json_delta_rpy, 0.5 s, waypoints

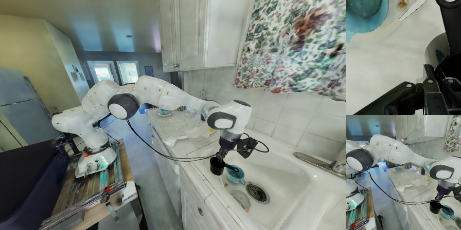R 577 -478 189, -4 11 -99, -99 -11 3, 5. Camera 154 -693 656, 47 79 -39, 84 -54 -6

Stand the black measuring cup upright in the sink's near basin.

{"arm": {"position": {"x": 2.8, "y": 13.2, "z": -97.4}, "rotation": {"roll": 1.7, "pitch": -1.6, "yaw": 1.2}, "grip": 0.00}}
